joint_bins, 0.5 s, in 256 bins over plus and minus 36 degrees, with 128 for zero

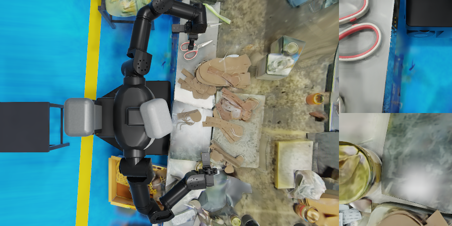R joints -16 -57 35 -116 36 36 87, 364 -320 91, 0 0 -100, 100 9 0, 92. L joints -60 79 -82 -84 -76 -68 -12, 288 479 58, -9 -8 -99, 1 100 -8, 92. Camera 158 -13 2000, 0 2 -100, 100 -1 0

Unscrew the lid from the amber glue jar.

129 133 133 140 129 123 117 255 128 128 128 128 128 128 128 255
